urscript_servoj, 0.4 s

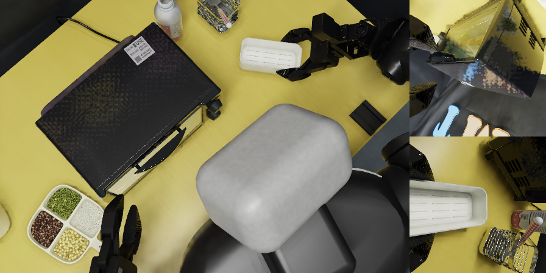R joints 7 -59 18 -98 -26 12 38, 394 -280 31, 39 59 -71, 83 -55 0, 74. L joints 96 33 32 -149 135 18 -13, 199 205 250, 80 -50 -33, 45 14 88, 50. Camera 92 85 1173, 17 -8 -98, -44 -90 0
servoj([0.1226, -1.0267, 0.3177, -1.7033, -0.4496, 0.2147, 0.6559]) # right
rq_move(52) # right
servoj([1.6827, 0.5684, 0.5643, -2.5968, 2.3616, 0.3134, -0.2267]) # left
rq_move(116) # left

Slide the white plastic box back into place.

servoj([0.0779, -1.0133, 0.3395, -1.6439, -0.4231, 0.1785, 0.7095]) # right
rq_move(68) # right
